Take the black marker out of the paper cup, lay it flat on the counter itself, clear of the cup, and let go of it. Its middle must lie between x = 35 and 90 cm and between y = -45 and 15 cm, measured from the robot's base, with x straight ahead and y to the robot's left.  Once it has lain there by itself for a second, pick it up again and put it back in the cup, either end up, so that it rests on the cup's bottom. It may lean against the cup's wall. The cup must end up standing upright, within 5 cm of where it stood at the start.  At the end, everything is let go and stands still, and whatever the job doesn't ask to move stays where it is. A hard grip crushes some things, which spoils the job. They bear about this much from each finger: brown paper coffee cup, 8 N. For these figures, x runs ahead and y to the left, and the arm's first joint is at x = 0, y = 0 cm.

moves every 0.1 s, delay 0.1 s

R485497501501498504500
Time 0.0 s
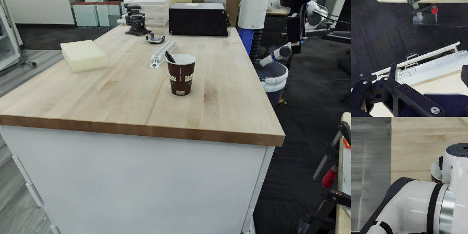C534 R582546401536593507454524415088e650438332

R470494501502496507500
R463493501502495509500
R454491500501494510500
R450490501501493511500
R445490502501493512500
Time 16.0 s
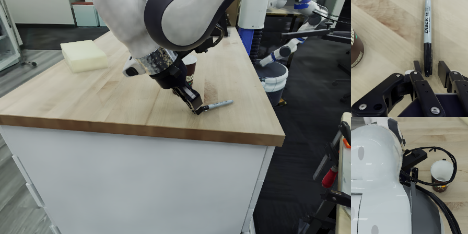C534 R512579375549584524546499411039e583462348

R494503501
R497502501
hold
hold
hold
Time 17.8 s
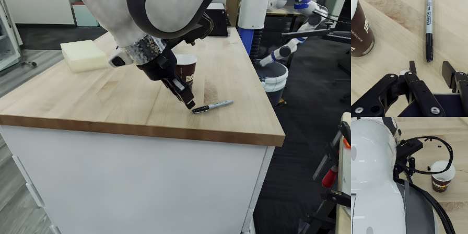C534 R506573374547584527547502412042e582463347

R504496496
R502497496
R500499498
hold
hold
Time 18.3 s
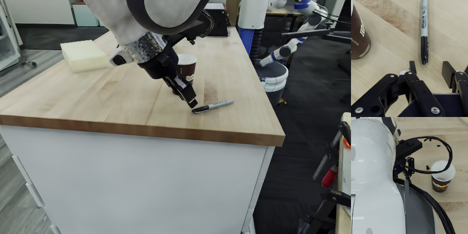C534 R507571372549584525546500411042e582462347

hold
hold
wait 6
R505508503
R509513505500501500500
R512517506
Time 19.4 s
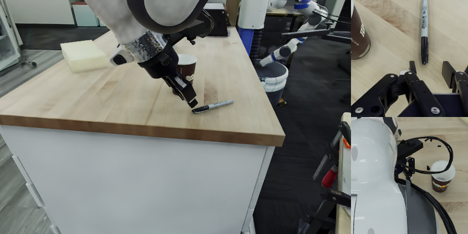C534 R508572373549583525546499411042e583462347

R510516505
R509516505
R507515504500501502500
R507514504
R507513504
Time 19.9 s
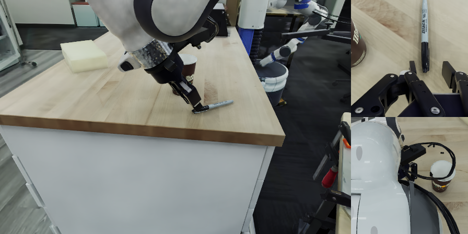C534 R511575374551583524545498411042e583462348

R507513504501501503500
R507513504501501503500
R507511503501501503500
R506508503502501502500
R504505502502501502500
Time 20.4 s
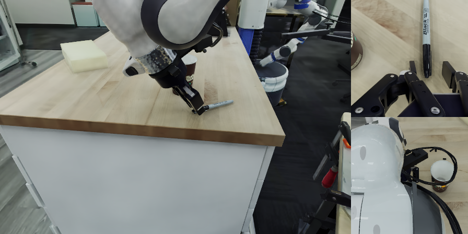C534 R513579375551583523545497411042e583462349

R502504502502501503500
R502503502502501503500
R502503502502501503500
R503502502
R503500502
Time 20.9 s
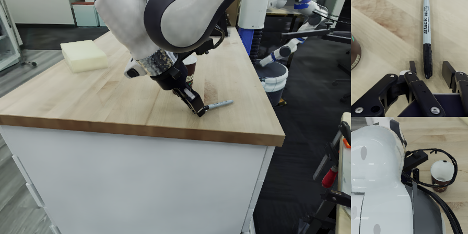C534 R513581375550584523544498410042e583462349

R502498501
R501497501
R500498500
hold
hold
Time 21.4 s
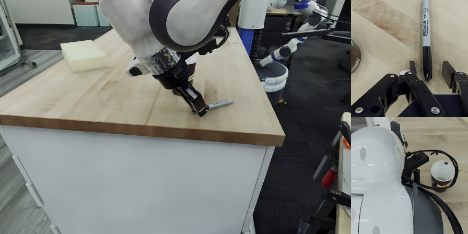C534 R514580376549584523543499410042e584461349

hold
hold
hold
hold
hold
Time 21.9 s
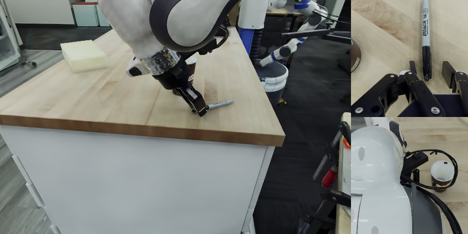C534 R514580376549584524544500410042e584461348

hold
R499501501500500499460
R499501501500500499460
R499501500500500499461
R499501500500500499471
R499501500500500499479
